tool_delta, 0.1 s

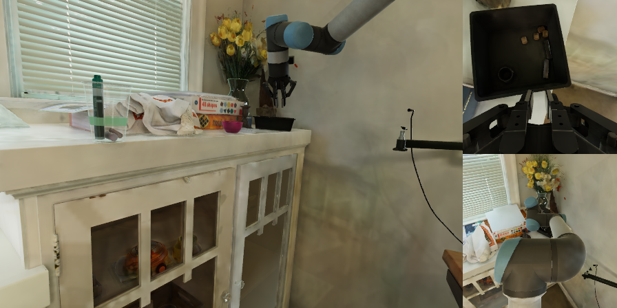R 188 -34 1030, 19 92 34, 93 -6 -38, 18. Camera 466, 1 17 98, 100 -6 0

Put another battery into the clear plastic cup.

R522509550498504508501
